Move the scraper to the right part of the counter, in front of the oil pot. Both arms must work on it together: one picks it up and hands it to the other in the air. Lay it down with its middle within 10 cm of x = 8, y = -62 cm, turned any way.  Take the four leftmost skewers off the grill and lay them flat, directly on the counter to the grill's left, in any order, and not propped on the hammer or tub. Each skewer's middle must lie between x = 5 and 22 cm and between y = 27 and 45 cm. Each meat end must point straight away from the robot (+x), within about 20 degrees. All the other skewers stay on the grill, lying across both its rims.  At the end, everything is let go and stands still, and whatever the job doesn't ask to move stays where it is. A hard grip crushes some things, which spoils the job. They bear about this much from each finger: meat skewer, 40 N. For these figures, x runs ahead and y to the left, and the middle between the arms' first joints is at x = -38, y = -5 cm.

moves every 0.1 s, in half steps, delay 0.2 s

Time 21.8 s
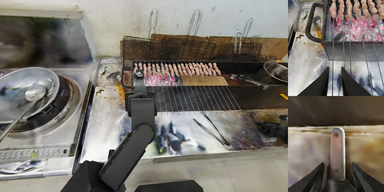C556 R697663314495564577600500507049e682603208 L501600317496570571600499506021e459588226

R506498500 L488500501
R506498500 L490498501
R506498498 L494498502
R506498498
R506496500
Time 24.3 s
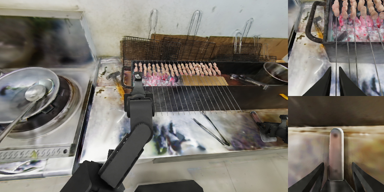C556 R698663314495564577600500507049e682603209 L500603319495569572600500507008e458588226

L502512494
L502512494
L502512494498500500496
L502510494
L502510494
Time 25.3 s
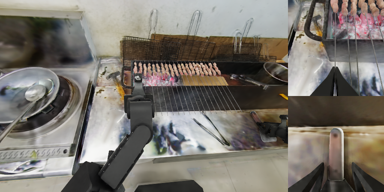C556 R698663314495565576600500507049e682603208 L500605318495570571600500507002e458588225

R503420492506500498500 L488454505
R500402476 L476432506
R497422484508498499500 L475440508506500500499
R498452502510496497500 L485446513510500501499
R496486502 L499456512510500499499
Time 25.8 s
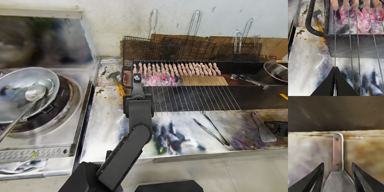C556 R697649311495566575600501506049e684603202 L498604316495574567600501507002e457587225

R496494500 L501460512510500499499
R496492502 L501460512510502499499
R496492502 L501460512510502499499
R496494502 L499468508508500499499
R498496500 L498482504
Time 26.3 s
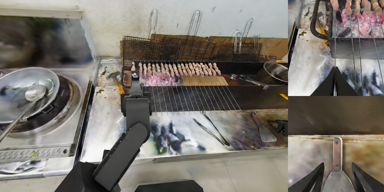C556 R697646311495565576600500507049e684602200 L498601316495573568600501507002e456586225

L498494502
L496496502
L496496502
L498496502
hold
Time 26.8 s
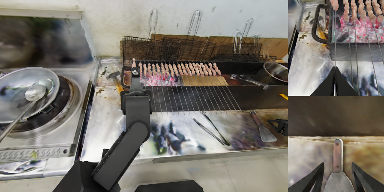C556 R697645312495564577600499507049e684602200 L498598317495571570600500506002e456585226

hold
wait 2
L479502491
L457500481
L434502472
L430512464
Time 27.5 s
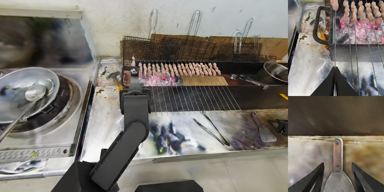C556 R697646311495564576600499507049e684603200 L496596317496570571600500506002e455584224

L434518462
L432512464
L430510466
L432514464
L434524462
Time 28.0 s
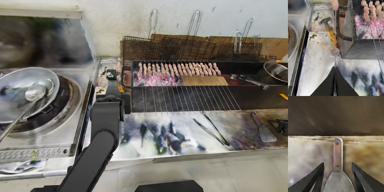C556 R697646311495564577600499507049e684603200 L479595311496570572600500506002e445579211

L436534462
L440548462494496502499
L442558464494496502499
L452574465492498499499
L452584465490496501499
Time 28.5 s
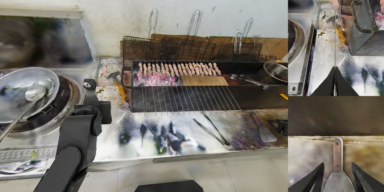C556 R697646311495564577600499507049e684603200 L466598304496568573600500506002e439575198

L464588470492496499499e504518466
L470590472492496499499e508524470
L474592472492496497499
L482594473492498497499
L484598473492496497499
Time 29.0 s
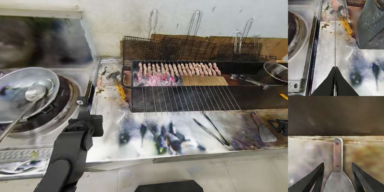C556 R697646311495564577600499507049e684603200 L457612298495569572600501506002e438575190

L486600471492496497499
L488602471492498497499
L486604467492498499499
L486604467490498499499
L488608463490498499499
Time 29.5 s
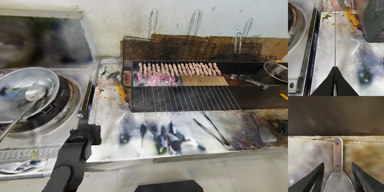C556 R697646311495564577600499507049e684603200 L453628294495569572600501506002e439578186

L490608463490498499499
L491612459488500497499
L498584468490500497499e519532491
L496578470490498499499e518534493
L504574476494498498499
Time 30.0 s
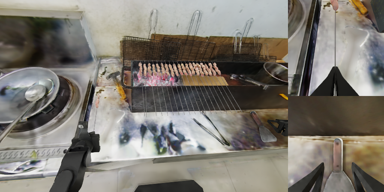C556 R697646311495564577600499507049e684603200 L448644290495570571600501506002e441583184

L496574476492498499499
L500560476492498499499
L503554478492498499499
L511554481494500498499
L513558481494500498499
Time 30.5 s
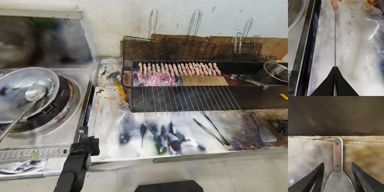C556 R697646311495564577600499507049e684603200 L446652288494571570600501507002e443586184

L511554481492500499499
L513550483492502499499
L513548485494502500499
L513548485
L515544487
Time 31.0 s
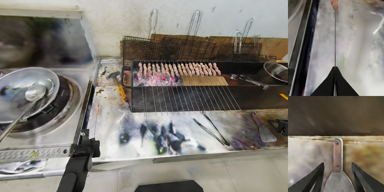C556 R697646311495564577600499507049e684603200 L446658287494572570600501508002e445588185

L515536489494502498521
L515528491496502498521
L512524493496500500516
L512524493
L516524493
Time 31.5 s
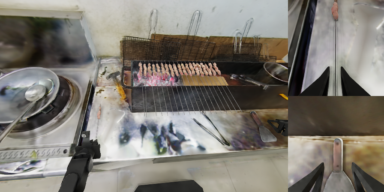C556 R697646311495564577600499507049e684603200 L446661286494572569600501507020e445590185

L516522493
L514518493
L502510494
L498506496
L500506496
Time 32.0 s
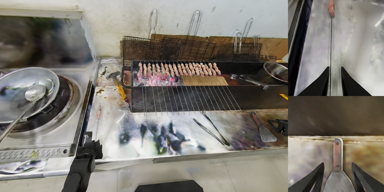C556 R697646311495564577600499507049e684603200 L448663286495573569600501507021e446591185

L502504498
L502504498
hold
hold
hold
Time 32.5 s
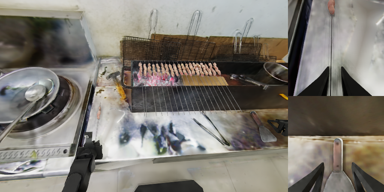C556 R697646311495564577600499507049e684603200 L447664285495573568600501507021e446590185

hold
L502474500
L502448500
L523404515506502498500
L529376522508502501500
L544366531508504501500
L558368534508506499500
L564370536510506497500
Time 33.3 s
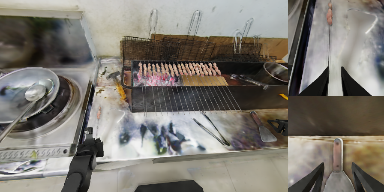C556 R697646311495564577600499507049e684603200 L452652286493575566600502509021e444588184

L557358544512504499500e497492520
L555356542512504501500e498494528
L557360542514502501500
L568368538512504499500
L576374537510506499500
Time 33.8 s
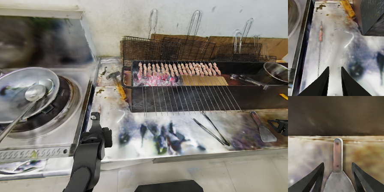C556 R697646311495564577600499507049e684603200 L464627292493575566600502509021e443585188

L582384535508508499500
L584388537508508499500
L578412539508506499500
L574434539508506499500
L570460534504504498500
